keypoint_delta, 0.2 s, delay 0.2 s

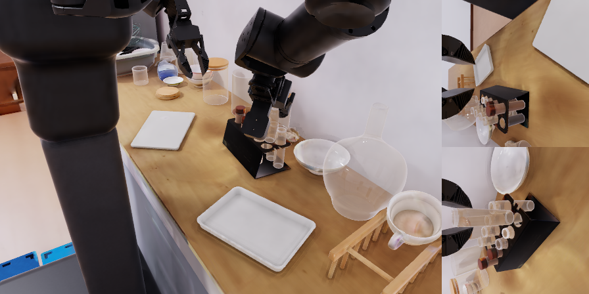R 136 389 803, 22 71 67, -92 -7 38, 28. L -71 364 1006, 30 71 -64, 90 0 43, 37. Camera 580, 0 53 85, 100 0 0

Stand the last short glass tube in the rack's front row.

R492507503492495508515502494 L500500500505500502497500498
